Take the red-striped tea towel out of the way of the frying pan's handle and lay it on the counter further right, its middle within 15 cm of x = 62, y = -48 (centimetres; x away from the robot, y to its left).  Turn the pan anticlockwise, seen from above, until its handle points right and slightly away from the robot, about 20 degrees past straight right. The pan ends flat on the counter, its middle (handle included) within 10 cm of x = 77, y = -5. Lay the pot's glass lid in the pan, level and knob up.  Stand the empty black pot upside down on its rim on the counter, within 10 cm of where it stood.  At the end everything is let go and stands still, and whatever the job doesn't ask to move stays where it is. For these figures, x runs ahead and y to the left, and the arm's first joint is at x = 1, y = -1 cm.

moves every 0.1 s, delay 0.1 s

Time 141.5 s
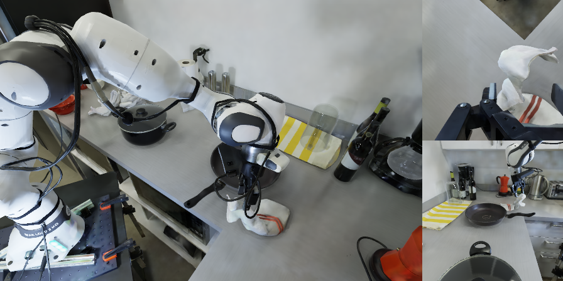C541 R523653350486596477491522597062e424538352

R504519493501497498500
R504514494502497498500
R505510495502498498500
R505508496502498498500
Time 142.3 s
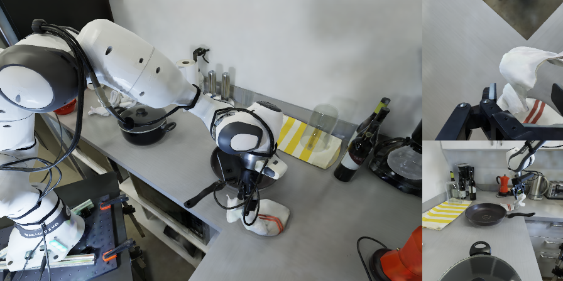C541 R523658348487596477490522597061e426540352

R503505497501499499460
R501503498501499499460
R500501500501500500461
R500499501501500500470
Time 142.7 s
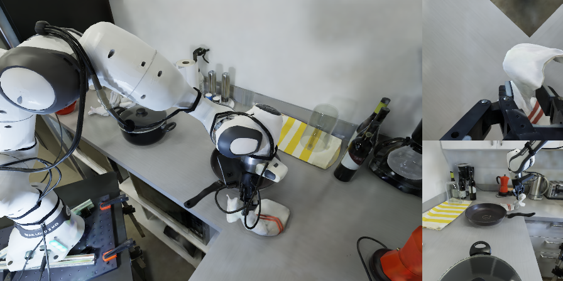C541 R524660348488597477488522597030e426540352

R499498502500500500480
R499499502500500500488
R499499502500500500491
R499499502500500500492
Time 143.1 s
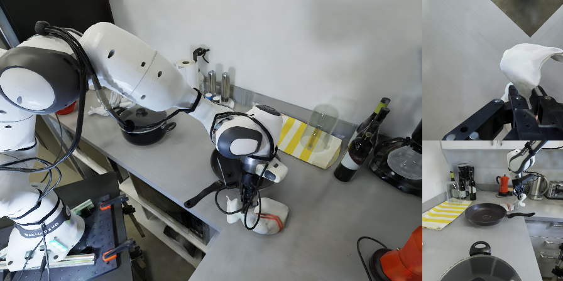C541 R524660347488597477488522597008e426540352

R499499502500500500492
R499499502
R499499502
R499499502
R499499501
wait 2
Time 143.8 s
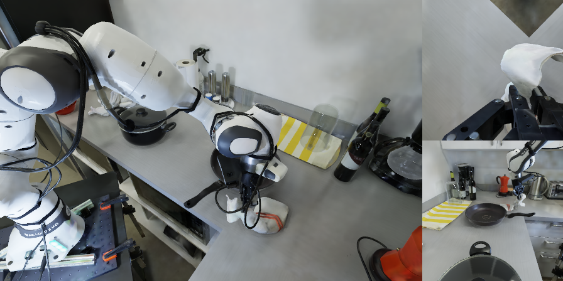C541 R524660348489597477488521597007e426540352

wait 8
R500496498
R500494496
R500488491
R500483486
R502480476
R504479467
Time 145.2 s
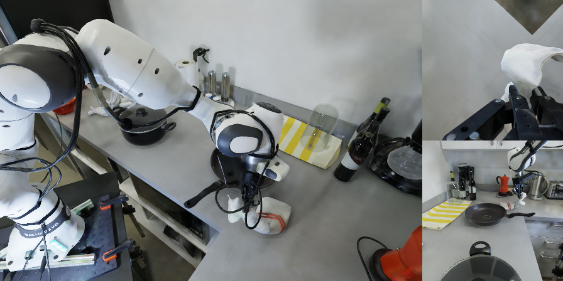C541 R525657346490597477489522597007e425539351

R508483455
R513488447
R518493440
R522497438
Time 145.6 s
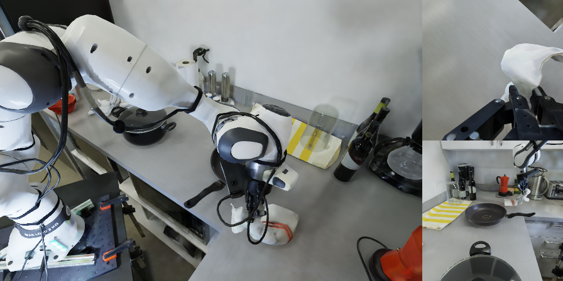C541 R527652333490597477489522597007e424538347

R525502438501499503493
R528506439501499503493
R528512446500499503493
R527516451500499503493
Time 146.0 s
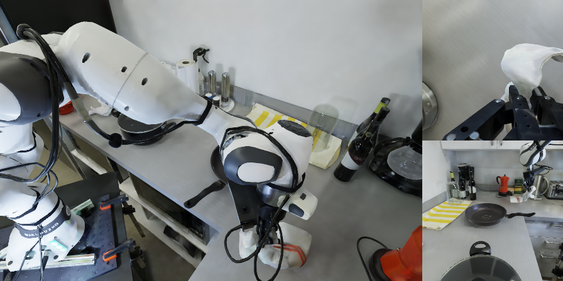C541 R530650316491597478490521597007e426539343

R523522463500499503493
R520525472500498503493
R517525481500498503493
R515523487
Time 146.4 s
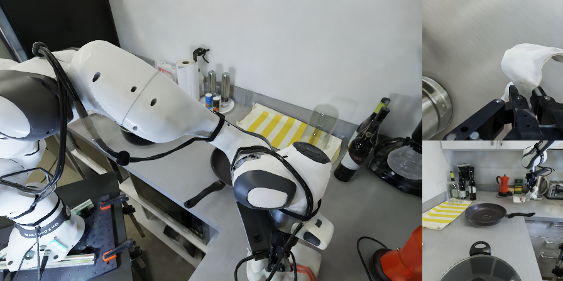C541 R534654303490597477490522597007e432544339

R513518492
R512514495
R511510496
R511508497
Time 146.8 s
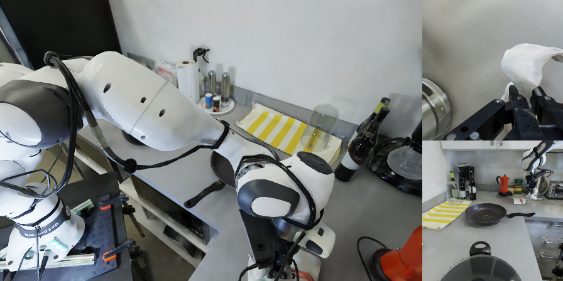C541 R535658301488597477489522597007e434548338

R510507497
R510507497
R509507497501499500540
R509507497501499500540
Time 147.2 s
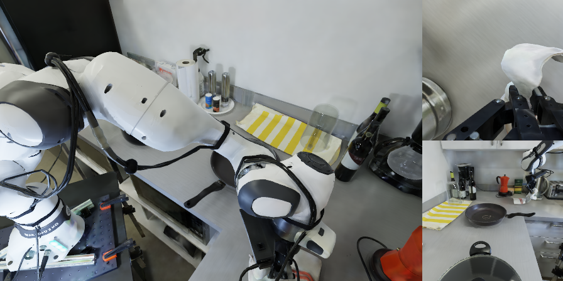C541 R536658301488597477489522597008e435548338

R508506496501499500540
R506505497500499500540
R504503499500500501532
R502501501500500501523
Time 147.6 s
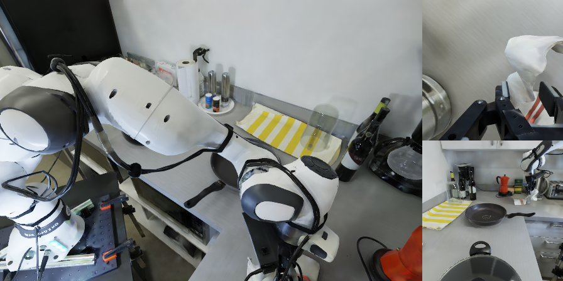C541 R538660299489597477488521597042e436550337

R500499502500500501514
R497498502500500501505
R496498502
R496498502
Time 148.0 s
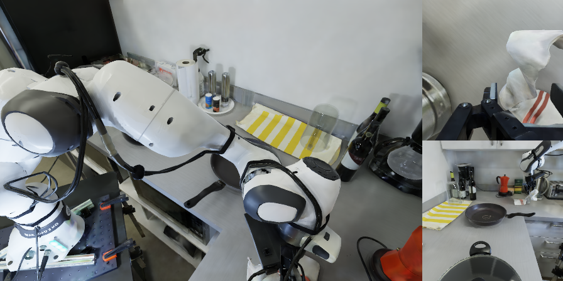C541 R539660299489597477488521597060e437551337

R497498502
R497498501
R498498500
R498498500
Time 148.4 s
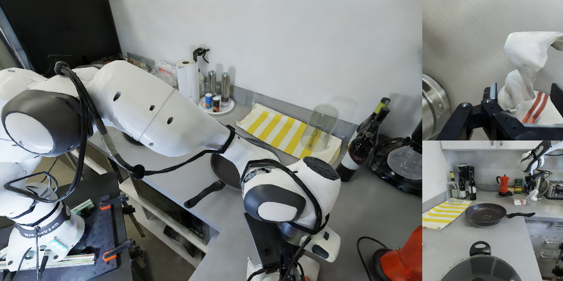C541 R539660300488597477488521597060e437551337

R498498500
R498498500
R498498500
R498498500
R498499500
R498500500
R498501500
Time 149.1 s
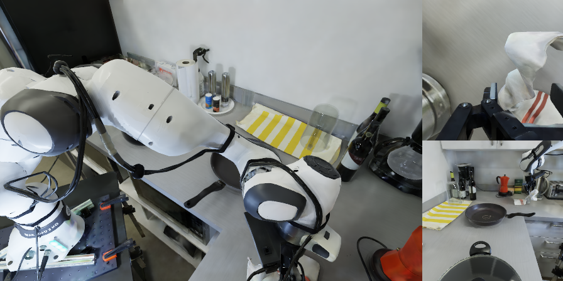C541 R539660300488597477488521597060e437551337

R498501500
hold
hold
hold
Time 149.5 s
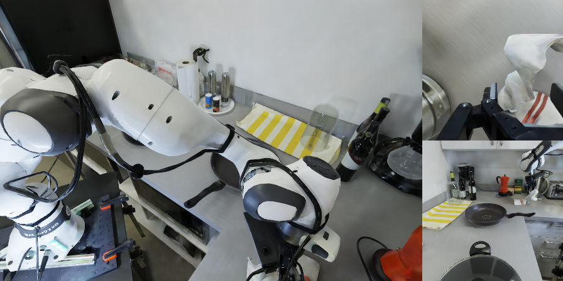C541 R538660300488597478488521597060e437551337

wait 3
R501496500
R502491502
R503478505
R504467508
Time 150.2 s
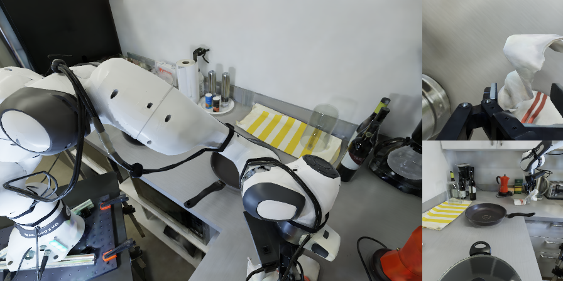C541 R538659300488597478488521597060e437551337

R505454511500501500506
R506445514499501500506
R503449520498505499507
R500457525497510499500
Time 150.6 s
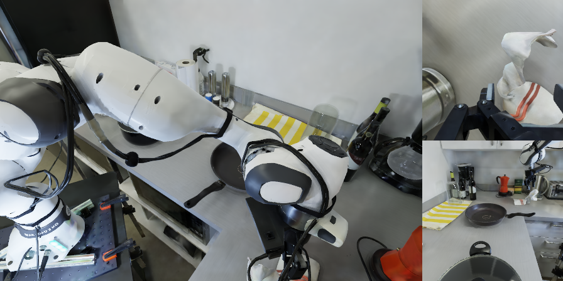C541 R539646303489597478489520597067e433546338

R493475532496519497500
R487489537494526495500
R481502541492534494500
R474509543491539493500
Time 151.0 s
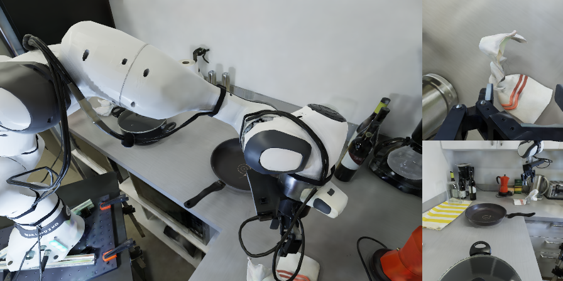C541 R538638314489597478506522597069e429542342

R471511544490544492505
R470511543489546491505
R470509542489548489506
R470509542489550489500
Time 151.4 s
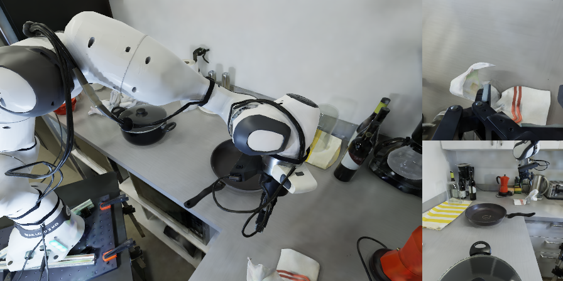C541 R530641329486596475546528584074e426539349

R470509542489551488500
R471509542489552488500
R471509543489553488500
R471509545490554488500
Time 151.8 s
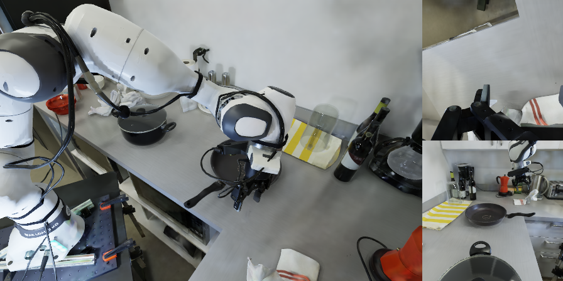C541 R522645343484595472583528548076e422537355

R471509546491554488505
R471509546491553488505
R472509546492551489506
R472508547492550489500
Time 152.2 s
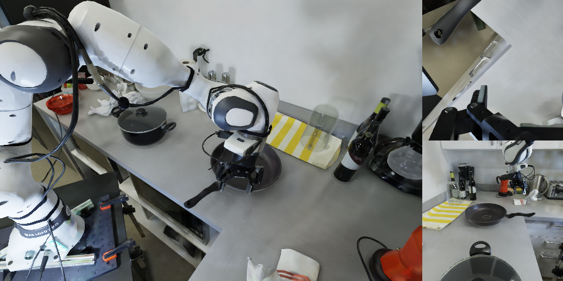C541 R515648356482594471598520504081e420537360

R472508547492548490500
R472508547493546490500
R475507543494540492500
R478506538495536493500
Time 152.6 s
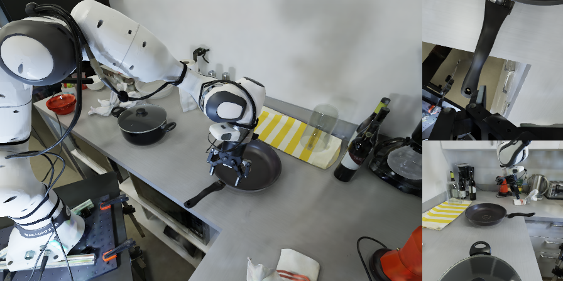C541 R506652372479594473589507454083e417536365

R484504528496527494500
R489502520497521496500
R494500512499514497500
R498499507500509498500
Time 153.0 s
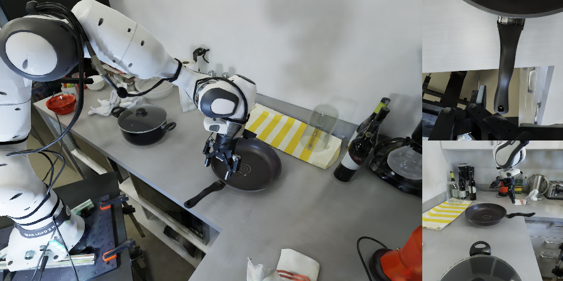C541 R502654380477594473576500435083e415536368

R500498503501506499500
R501498503501505499500
R501498503501504499500
R501498504501504499500
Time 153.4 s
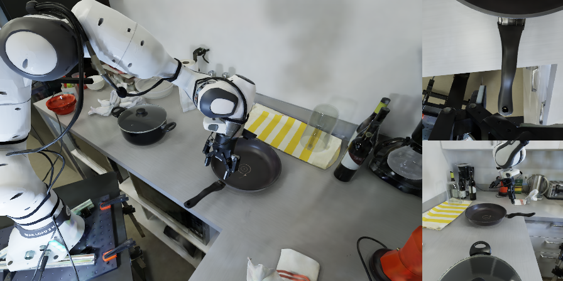C541 R501654381477594474573499431083e414536368

R501499504501503499500
R501499503
hold
hold
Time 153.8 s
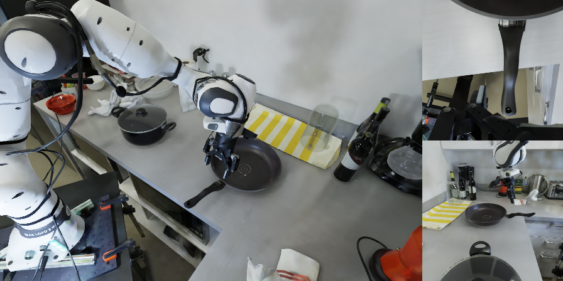C541 R501654382476594475571499429083e414536369

hold
hold
R500505499500499500485
R499511499500499500485
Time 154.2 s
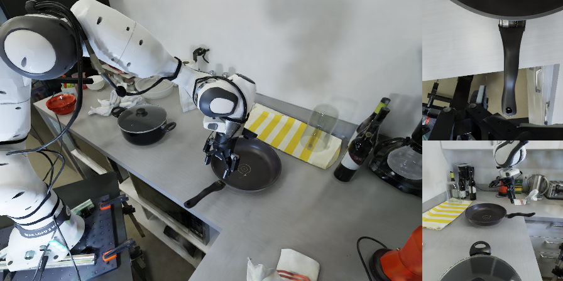C541 R501654382476594475570499429082e414536369

R495523497500499500475
R493535496500499500485
R492545495500499499487
R492550494500499500495e507514518
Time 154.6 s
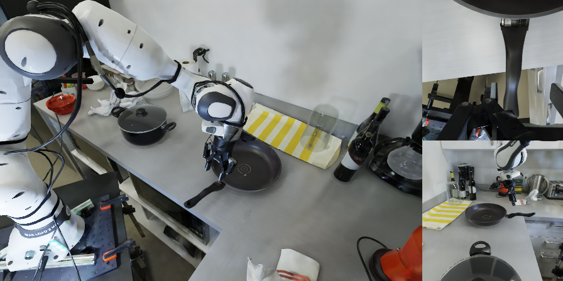C541 R499658381476594475570499429057e414536369

R493549493e508516519
R495545492
R498538492499497499500
R499532492500496499500
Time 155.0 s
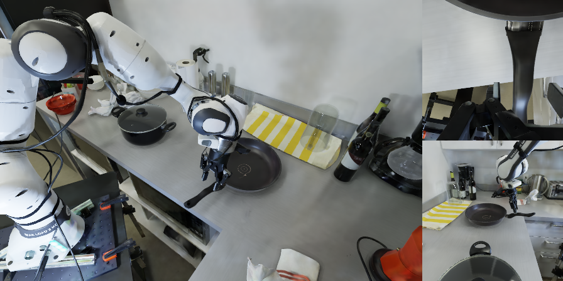C541 R495670379475594476569499427055e416539373

R501523494500496500500
R501517495501496500500
R503512497501496500500e501508510
R504509498501496500500e501507510
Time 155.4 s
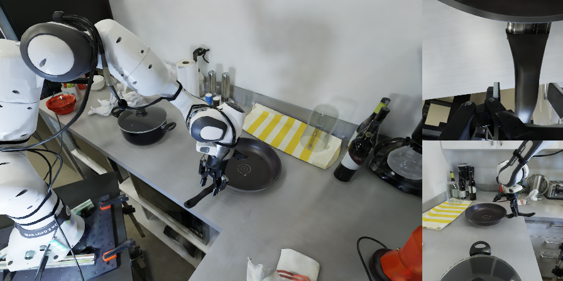C541 R494676378476594475569498427055e417541375

R504508498500496500500
R504508499500496500500
R504508499500496500460
R504508498500496500460
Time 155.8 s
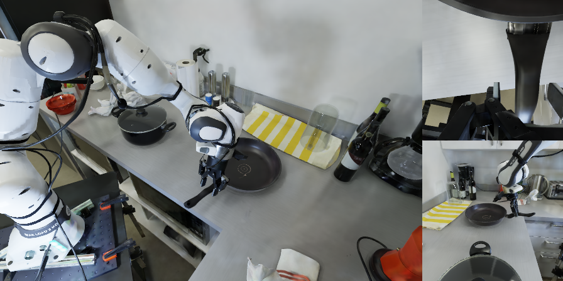C541 R494676378476594475569498428053e416541376

R504507498500497500460
R503505499500498500460
R502503500500499500468
R502501501500500500474
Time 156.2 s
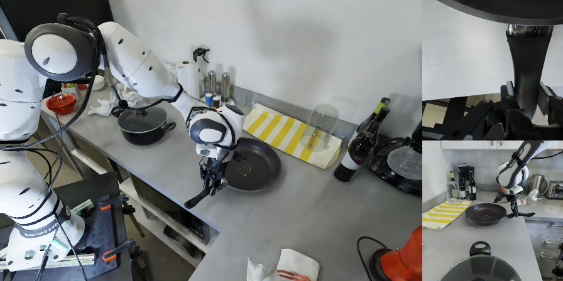C541 R495677377477594475571499429026e417542377

R502501501500500500474
R502501501500500500474
R502501501
R502501501
R502501501
R502501501
hold
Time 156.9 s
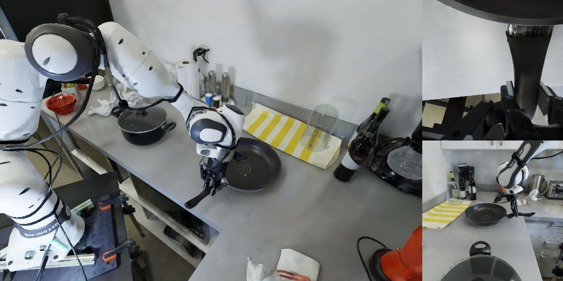C541 R495677377477594475571499430026e417542377

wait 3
R502501498500499500490
R505501496500497500490
R512501491500493500490
R518501486500489500490
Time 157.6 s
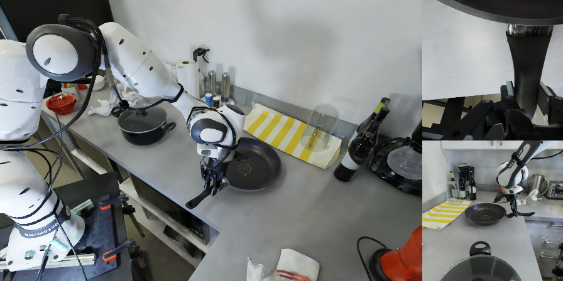C541 R496677377477594475572499431026e417543377

R528500479500484500490
R536500473499479500490
R543500469499476499490
R547500469498474499490
